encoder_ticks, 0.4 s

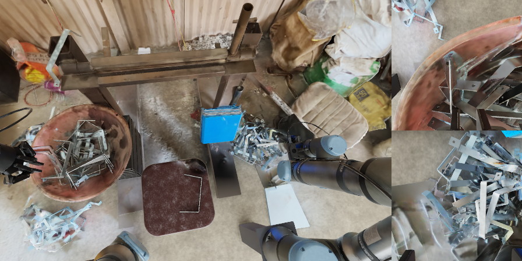R joints -102 -117 -141 -2 91 -101, 382 -539 345, 18 0 -98, 98 -1 18, 86. L joints -49 -90 -113 -77 87 -42, 413 497 593, -6 -12 -99, 99 -11 -5, 19. Camera 228 23 1286, 33 -11 -94, -16 -99 6
892,715,442,2021,3078,897,86,1494,1025,767,1175,3036,1566,19

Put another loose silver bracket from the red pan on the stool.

892,715,442,2021,3078,897,87,1527,990,650,1317,3030,1594,19
